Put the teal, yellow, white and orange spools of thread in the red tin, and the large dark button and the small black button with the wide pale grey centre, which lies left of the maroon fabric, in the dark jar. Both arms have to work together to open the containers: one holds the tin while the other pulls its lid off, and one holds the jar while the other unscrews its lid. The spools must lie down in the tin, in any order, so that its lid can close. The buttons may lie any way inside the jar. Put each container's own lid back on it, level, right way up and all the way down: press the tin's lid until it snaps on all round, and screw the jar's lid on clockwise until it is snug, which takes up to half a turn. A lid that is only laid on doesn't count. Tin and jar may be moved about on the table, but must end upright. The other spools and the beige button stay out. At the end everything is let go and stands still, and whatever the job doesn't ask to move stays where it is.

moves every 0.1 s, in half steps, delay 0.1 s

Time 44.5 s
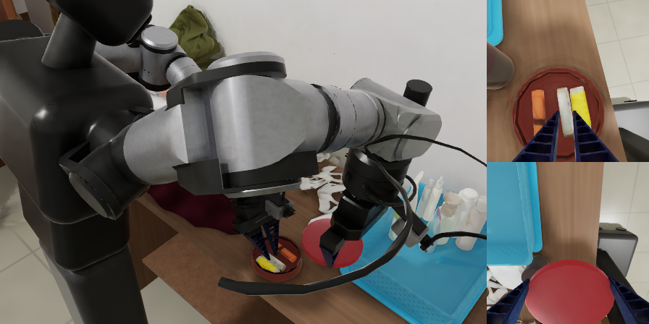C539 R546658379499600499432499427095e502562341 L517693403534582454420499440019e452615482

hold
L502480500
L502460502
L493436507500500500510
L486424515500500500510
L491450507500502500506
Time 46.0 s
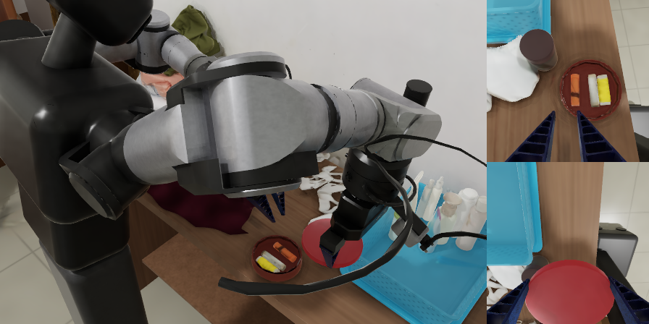C539 R546658379499600499432499427095e502562341 L521678423543581459431501428028e445612496

L506528779504432496500e387562610
L466540812510426499500e366558599
L420544825518424500500e349548583
L377542816524426503500e346536565
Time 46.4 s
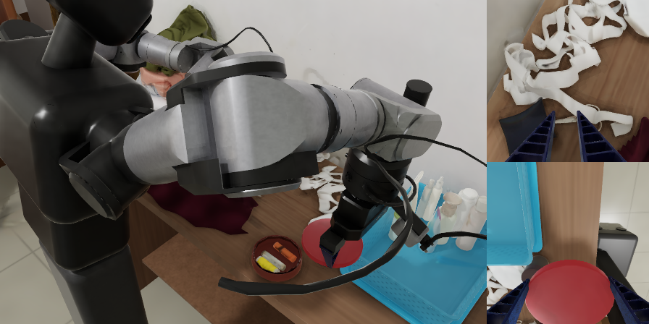C539 R546658379499600499432499427095e502562341 L518684494560580499483512402028e418623518

L351528779528434503500e354520543
L351514726528444505500e376506526
L375502661524460505500e408498513
L421498591516478504500e445496506
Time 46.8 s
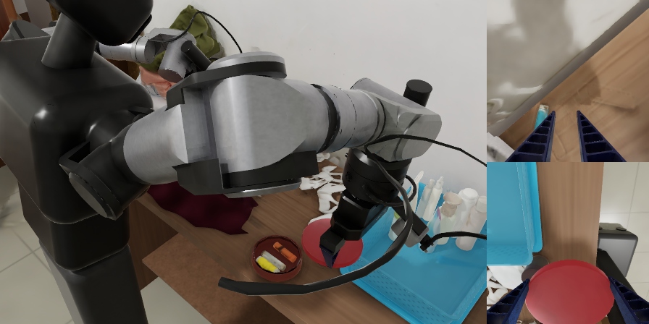C539 R546658379499600499432499427095e502562341 L489687544550577539522532408028e394626526

L468502531504492502500e480500502
L494502503
hold
L496502500
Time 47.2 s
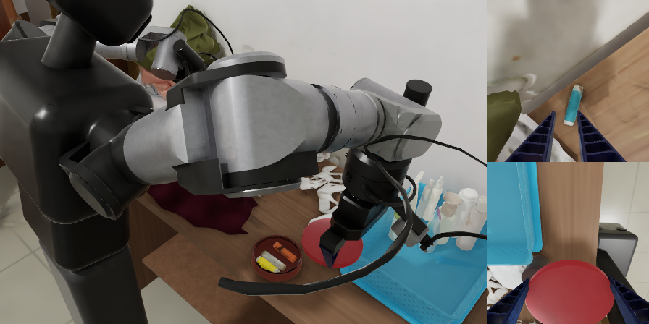C539 R546658379499600499432499427095e502562341 L485687548548577542525534409028e389626526

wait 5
L502504500
L504506500500502502500
L504506500500504504500
L508504501500504504500
L510504501500504502500
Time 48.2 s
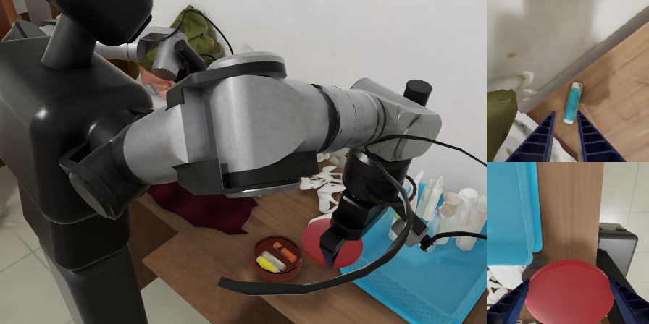C539 R546658379499600499432499427095e502562341 L485688548546579541523534409028e390626526

L508504499500504502500
L506502499
L506502499500504502500
L506504501
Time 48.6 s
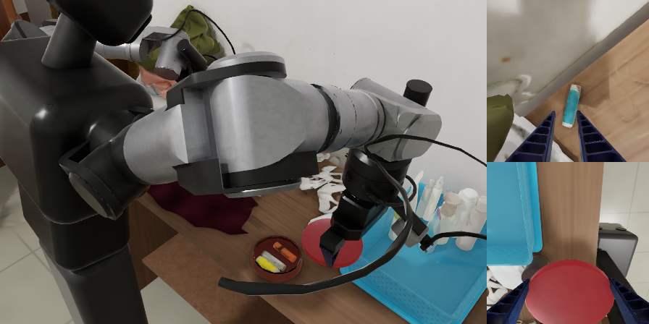C539 R546658379499600499432499427095e502562341 L485689548546580540520534408028e391626526

L508504501500504502500
L508504499498504504500
L508504501498504502500
L508504501500504502500
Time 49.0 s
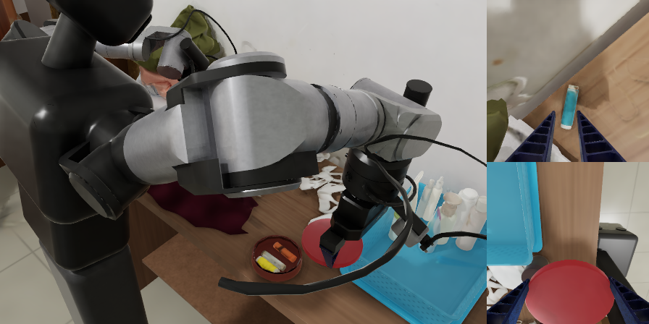C539 R546658379499600499432499427095e502562341 L486691548545581537517533407028e392625526

L506504501
L506502499
L504504500
L504506500
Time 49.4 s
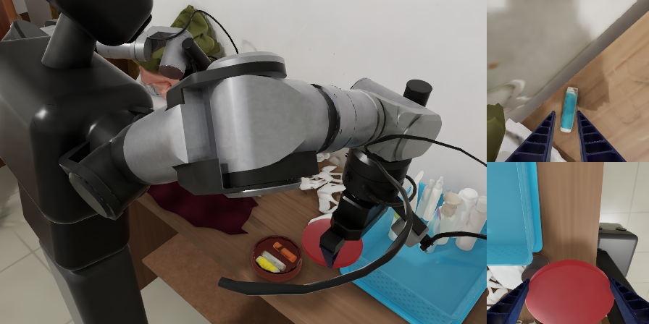C539 R546658379499600499432499427095e502562341 L487692548545582537515533407028e393626526

L504506500
L504508500
L504508500
L502508500
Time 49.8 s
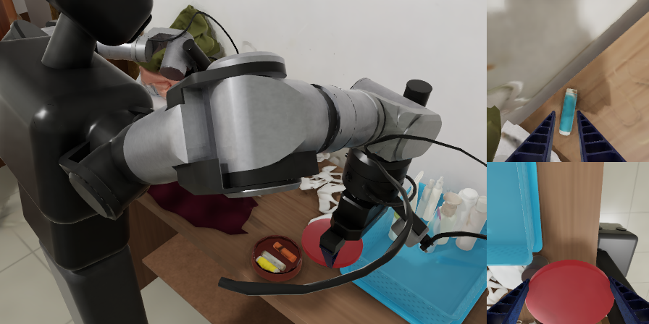C539 R546658379499600499432499427095e502562341 L487693549545582537515533407028e393626526

L502508498
L502508498
L502508500
L502508500
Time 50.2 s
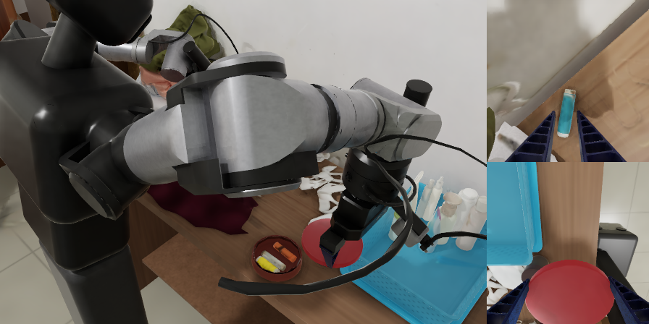C539 R546658379499600499432499427095e502562341 L487694549545582537515534407028e394627526

L500508500
L502508498
L502508500
L502508500
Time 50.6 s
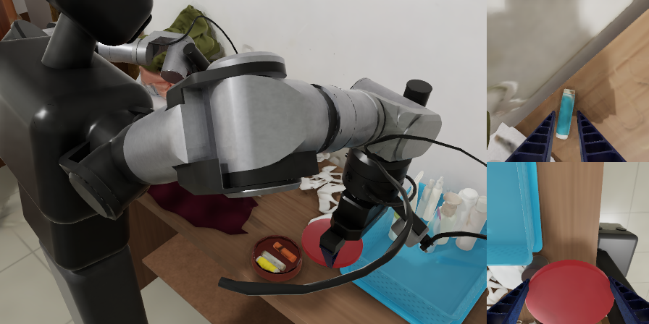C539 R546658379499600499432499427095e502562341 L487695549545582537515534407028e394627525

L500508500
L500508498
L500512498
L498514498500500502488
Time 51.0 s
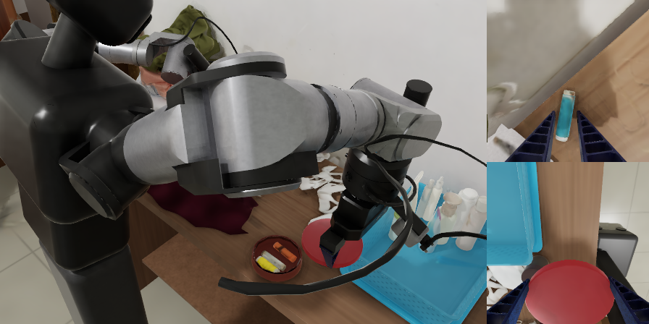C539 R546658379499600499432499427095e502562341 L488695549545581537515534407028e394628525

L500500500500500500488
L500500500500500500494
hold
hold
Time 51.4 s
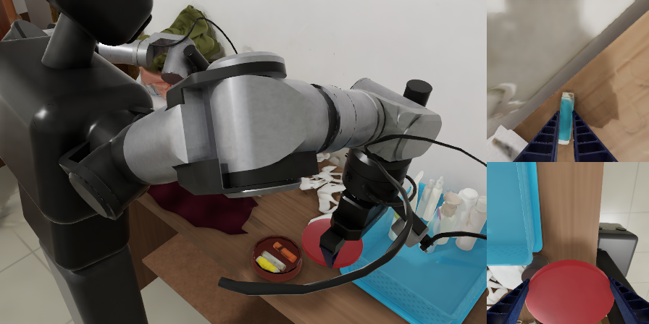C539 R546658379499600499432499427095e502562341 L488696549545581537515534407017e394628525

hold
L500500498
L498500498
L498500498500500502483
L496502500500500502483
L498502500500500502486
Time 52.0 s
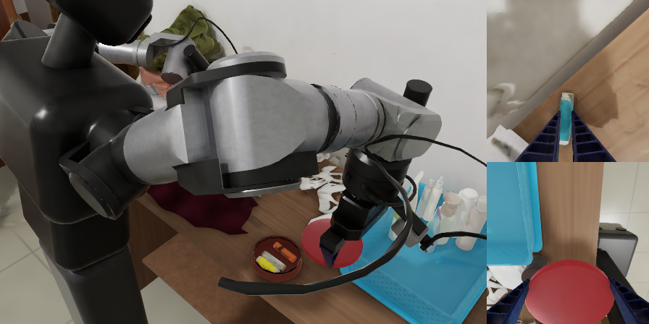C539 R546658379499600499432499427095e502562341 L488696548545581537515534407015e394627526

L500500500500500500486
L498500500500500500486
L496464500
L492428499
L494404501
L484408496
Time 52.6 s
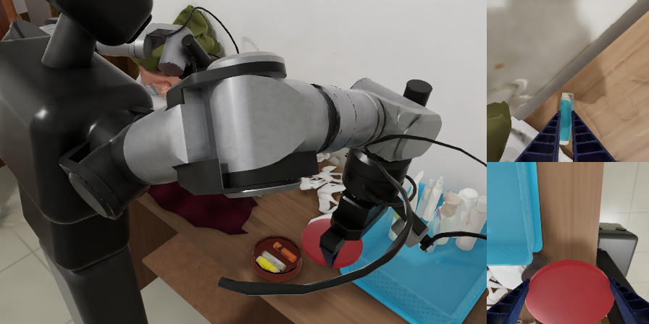C539 R546658379499600499432499427095e502562341 L485685548544582536515533407015e392623527

L490444499
L502480500
hold
hold
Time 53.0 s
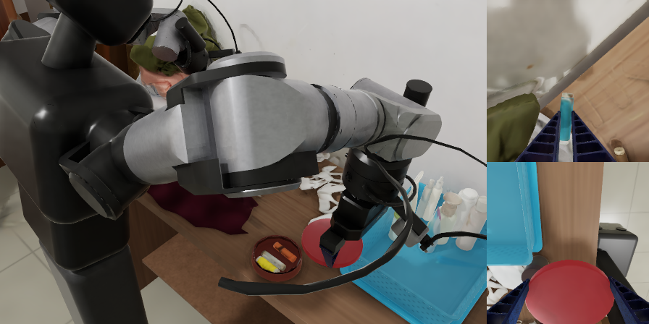C539 R546658379499600499432499427095e502562341 L484678548545581537515534407015e392619528

L512500487498502500490e508502499
L542506454492510497490e529506497
L579510409485518494490e553510492
L608512364479528492490e578512485
L625508321475536489490e598508475
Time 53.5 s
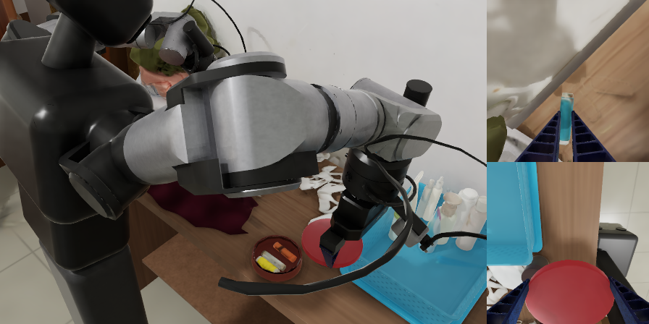C539 R546658379499600499432499427095e502562341 L495680534550583525506525403015e399620526

L628502285475540491490e613502463
L617496256477544493490e625494446
L597490239478548495490e627484432
L569492238484548498490e620476417
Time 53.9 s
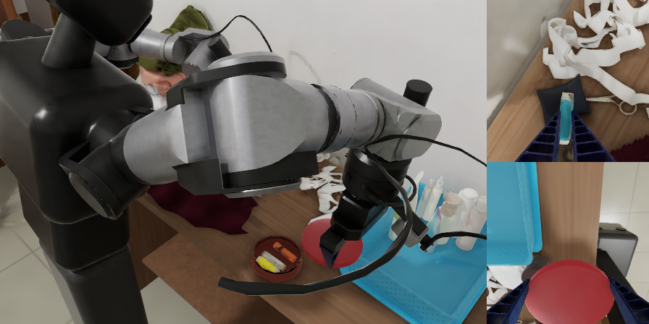C539 R546658379499600499432499427095e502562341 L522681478557582488472505404015e425620514

L540494245490548499490e610470406
L511502264494544501490e594468400
L492510294498540502490e576468400
L478516326502534502490e559470406
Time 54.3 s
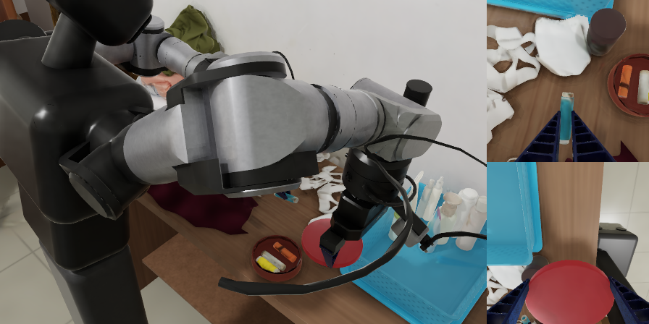C539 R546658379499600499432499427095e502562341 L526682426548580464442498418015e445615496

L475518368504528502490e542476418
L479516407504520500490e527482439
L489510452504510498490e514490463
L496502483e506496487
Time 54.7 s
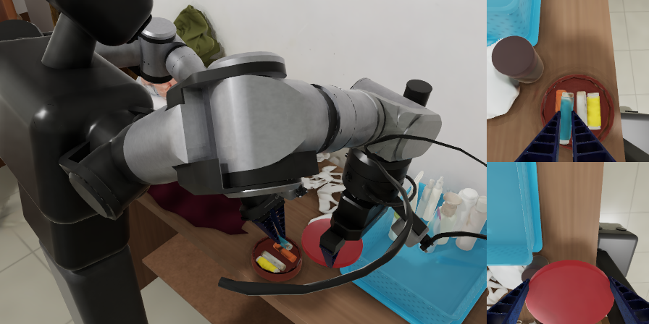C539 R546658379499600499432499427095e502562341 L521685405541582460430499428015e453611483

hold
hold
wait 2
L504510498
L507522495500496500490
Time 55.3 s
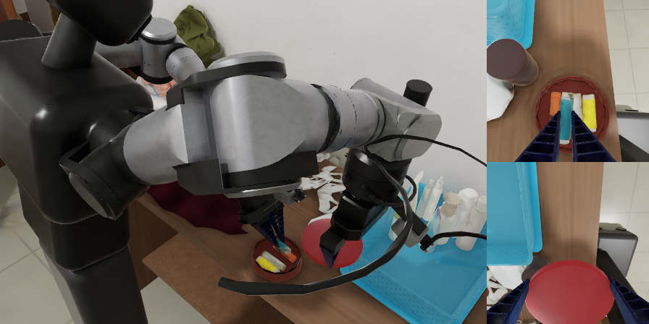C539 R546658379499600499432499427095e502562341 L521686405541582460430500428015e453611481

L505526495
L502526496
L502530500
Re498498500 L498520500e503496494
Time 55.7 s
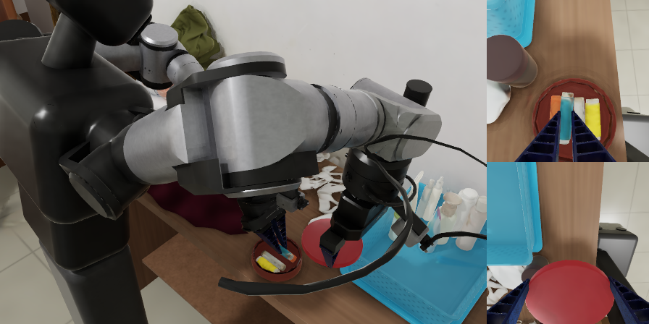C539 R546658379499600499432499427095e502562341 L522691404542582461432500427015e453613479

L498516500
L502508500500500500514
L500506500500500500505
hold
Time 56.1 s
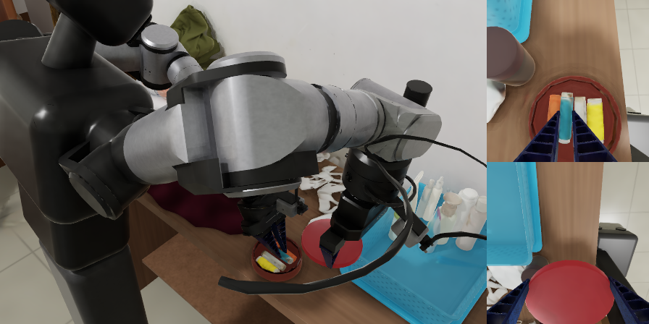C539 R546658379499600499432499427095e502562341 L522693404542582461432500427019e454613478

hold
hold
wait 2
L498480500
L500460500
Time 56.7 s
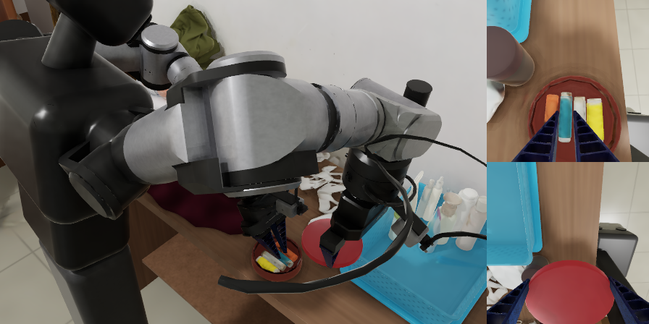C539 R546658379499600499432499427095e502562341 L521692404541582460432499427019e454613479

Re498500498 L504468500500500500540e499486506
Re498500498 L502488500500500500540e498506504
L493470529500500500540
L486442555500500500528
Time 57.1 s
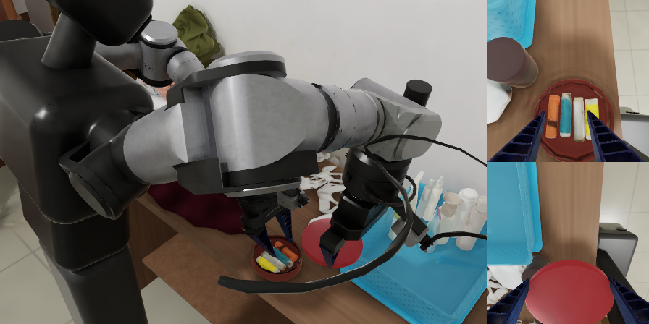C539 R546658379499600499432499427095e502562341 L521686406541582460431499427065e452610483

L493432576500500498515
L495436576
L498440582
L499440580
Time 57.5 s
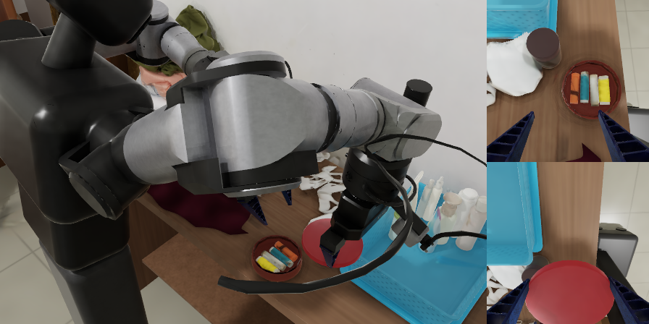C539 R546658379499600499432499427095e502562341 L520675421541582460432499427080e448605494

L501464546
L501486512
L498498498
hold
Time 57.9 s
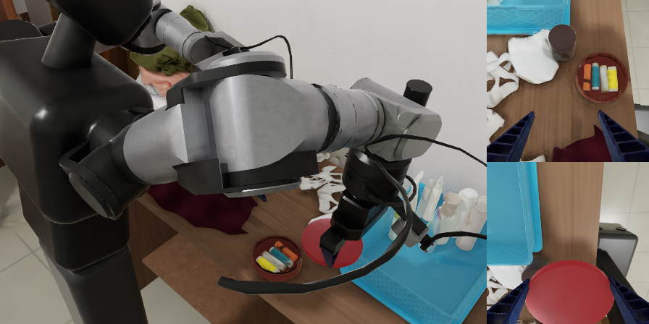C539 R546658379499600499432499427095e502562341 L520669429542582460432499427080e444601500

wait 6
R494508501e502504498
R477526507497498506490e514518498
R457550519493494511490e530536498
R443566526490490513490e539556494
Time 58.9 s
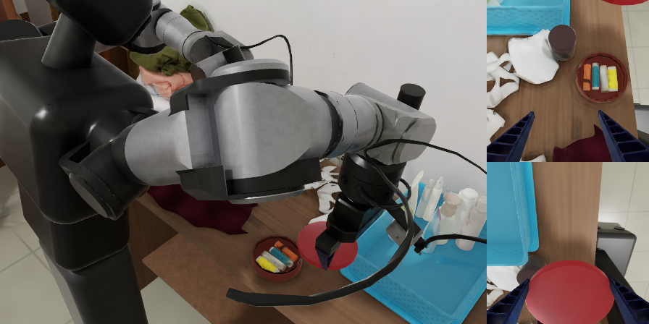C539 R543662380497600497432496426095e504565340 L520669429542582460432500427080e444601500

R434572533493490511490e539570490
R435570539495492505490e536580488
R440564545500496500490e530586487
R452552553504498496490e522586486
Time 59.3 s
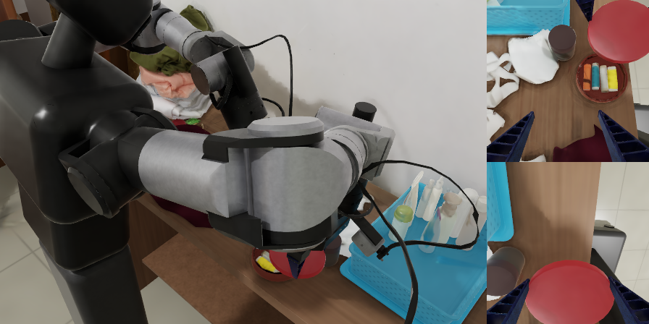C539 R531676387492599492436489424095e512580338 L520669429542582460432500427080e444601500

R462540550509502493490e514586485
R473528545511506491490e502572484
R482516534509508493490e499554490
R489508523507506495490e499532494
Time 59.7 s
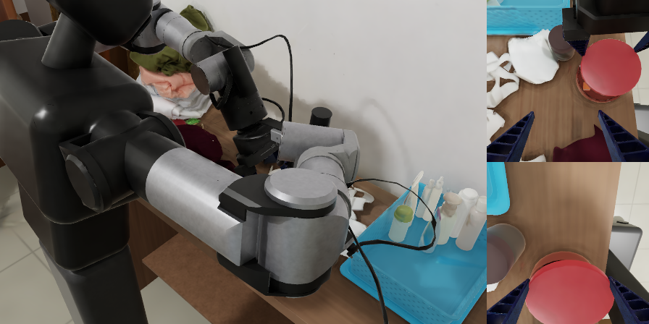C539 R525684397498600497433497426095e514595335 L520669429542582460432500427080e444601500

R495502509e498512498
hold
hold
hold
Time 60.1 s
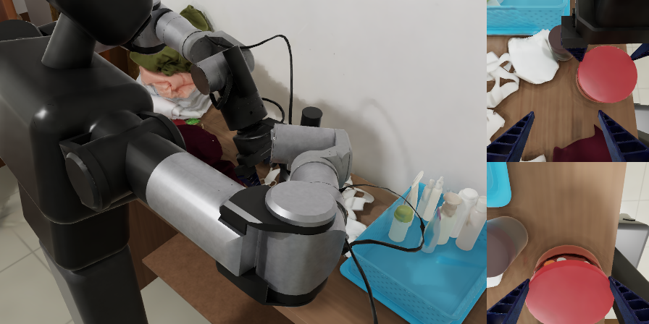C539 R524685399500600500432499427095e514600335 L520669429542582460432500427080e444601500

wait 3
R500508500
R502512500
R502512500
R504510500
R502510500
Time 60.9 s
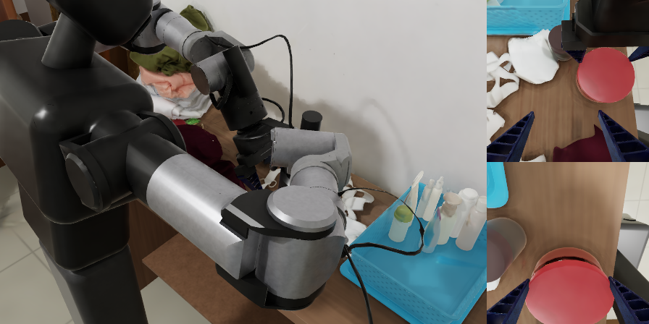C539 R524687399499600500432499427095e514601335 L520669429542582460432500427080e444601500

R502510500
R504508502
R504506502
R502504502
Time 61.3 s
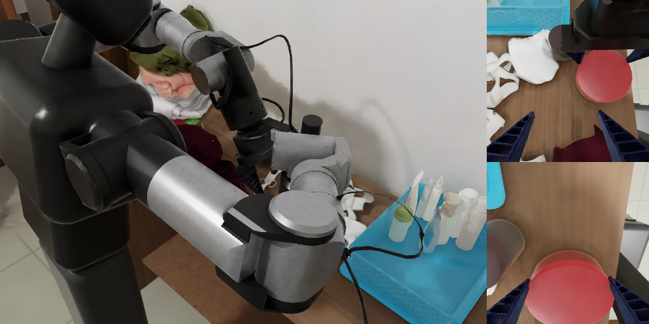C539 R524689399499600500432499427095e515603335 L520669429542582460432500427080e444601500

R500506500
R500506500
R500506500
R500508500
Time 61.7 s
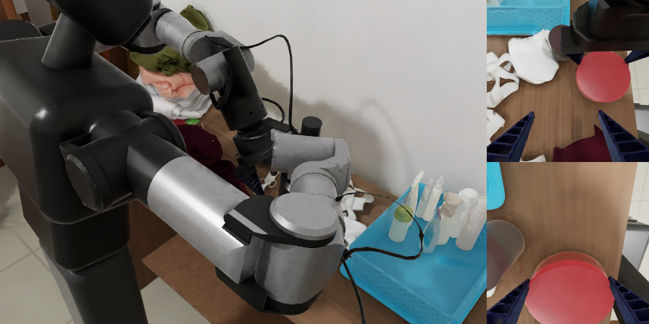C539 R524690399500600500432499427095e515604335 L520669429542582460432500427080e444601500

R500508502
R500506502
R500506502
R500508500
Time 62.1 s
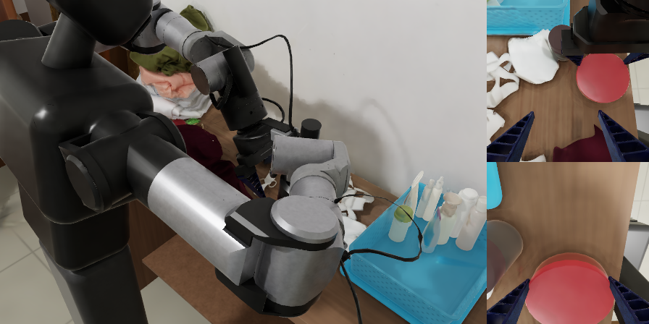C539 R524691399500600500432499427094e515605335 L520669429542582460432500427080e444601500

R500508500
R500506500
R500504500
R500504500
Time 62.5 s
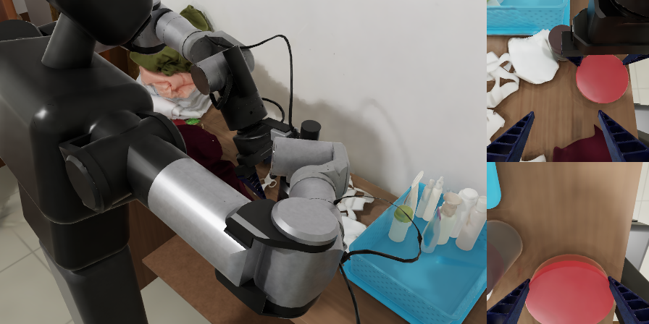C539 R524692399500600500432500427094e515606335 L520669429542582460432500427080e444601500

R500504500
R500504500
R498504500
R498504500
R498504500
R498504500
R500502498500500502514 L499508506495492491500
R500500498500500502510 L500516514490486483500
R500498500500500500508 L490522513491490489500
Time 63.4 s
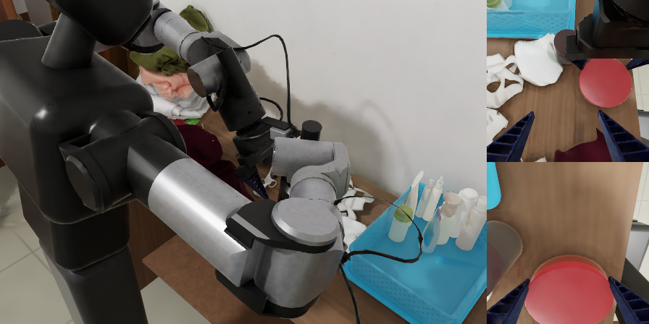C539 R524692399499600499432499427101e515606335 L521669430550577460436502423080e442603503

L491522511491490489500
R502496500 L496520514488486482500
R502496498 L490522513491490489500
R502484498 L489518507493492491500
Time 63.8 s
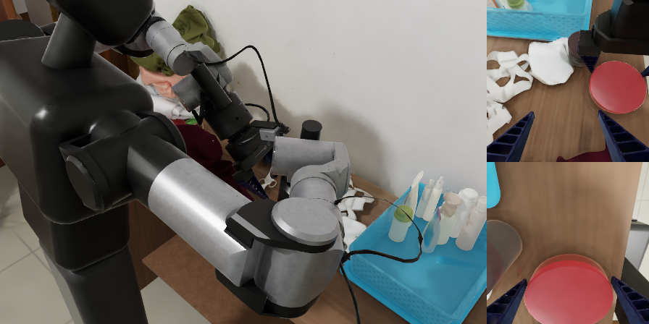C539 R524692399499600500432499427102e515606335 L521672433560570461443503418080e437608508

R500474500 L497514510491490487500
R502470500 L493520511489490489500
R502480498 L493514507491492491500
R495494505500500500467 L494510503493494493500
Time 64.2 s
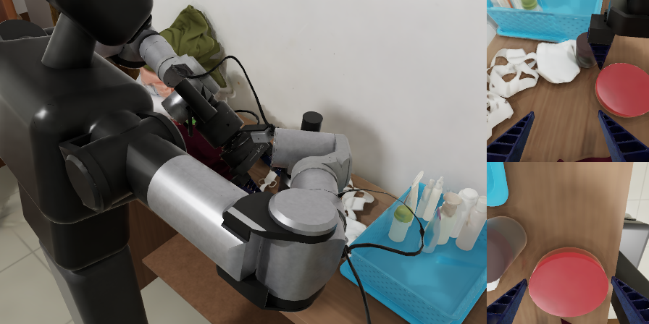C539 R524687400499600500432499427102e515603335 L520675436569562462449504414080e432617512

R484504512500500500467 L497510506495494493500
R482506518500498500480 L497512508495494493500
R482504518 L495510507495494495500
R484504516 L495508505495494495500
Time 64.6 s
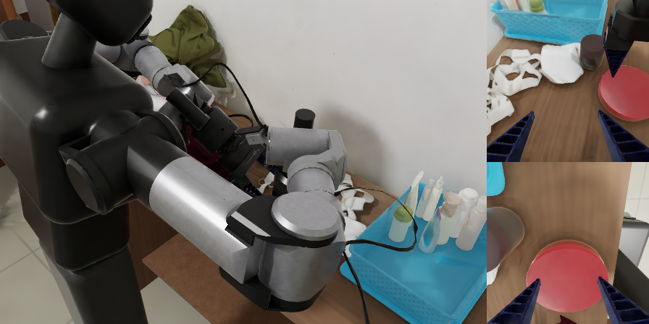C539 R521687402499600499432499427071e516606337 L520677437574556462453503412080e428625513

R486504515 L497506506496496496500
R488502513 L498508504496496498500
R493502509 L500506504
R495504505 L498508504495496493500
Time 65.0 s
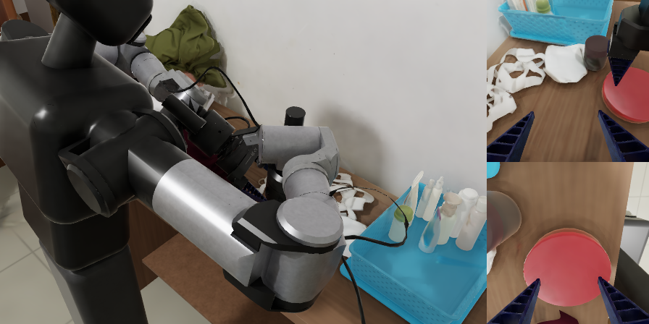C539 R518688405499600500432499427071e517609338 L520678438576553464455503410080e424630513

R498508504 L497508506495494491500
R498508502 L493514505493492493500
R500508502 L497508506495494493500
R500508502 L494510503495496495500
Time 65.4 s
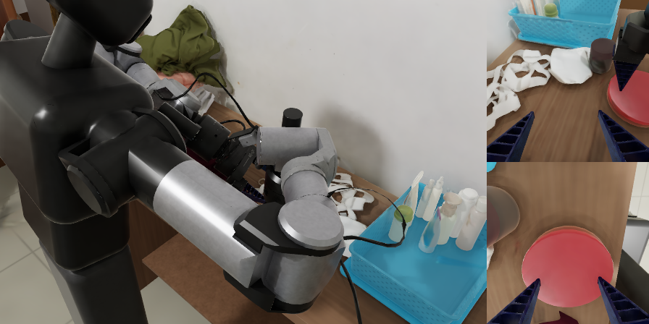C539 R518689405499600500432499426071e517610339 L520679440581547466460503409080e421635512

R498510500 L498506504495496493500
R498510500 L498508502495496495500
R498510500 L498506502496496498500
R498510500 L498504502496496498500
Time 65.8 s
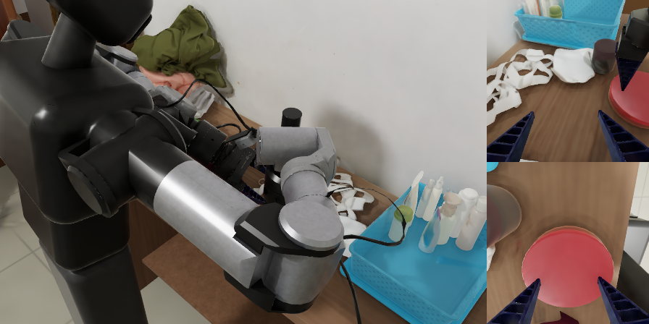C539 R518689405500600500432500426071e517611339 L520680441584543467462502407080e417641511

R496510498 L498506504496496496500
R496510498 L498506502496496496500
R496510498 L498508502494496497500
R496510498 L498506504495496495500
